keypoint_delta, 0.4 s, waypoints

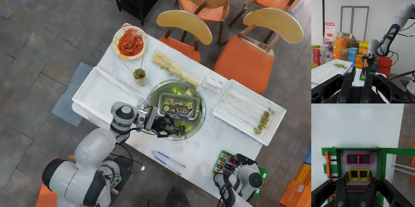R 460 1437 -203, 1 100 1, 89 0 -45, 58. L 106 1188 20, 93 4 -35, -35 -12 -93, 31. Camera 1475, 0 99 14, 100 0 0

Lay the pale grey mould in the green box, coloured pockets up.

R500499501491500501504501494 L502500486497525495499524504
